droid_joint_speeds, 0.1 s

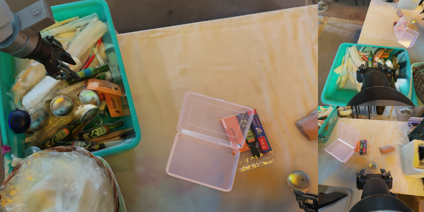R joints -145 17 65 136 78 -24 29, 253 -319 56, 44 8 -90, 17 -99 0, 73. L joints 132 54 -67 -73 -70 14 44, 576 201 113, 9 -36 -93, -97 -25 0, 41. Camera 116 42 975, 37 -4 -93, -10 -100 0

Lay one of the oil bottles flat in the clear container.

[0.00, 0.03, 0.01, 0.00, -0.01, -0.02, -0.02, 0.28, 0.07, 0.03, -0.01, 0.12, -0.01, -0.03, 0.03, 0.60]
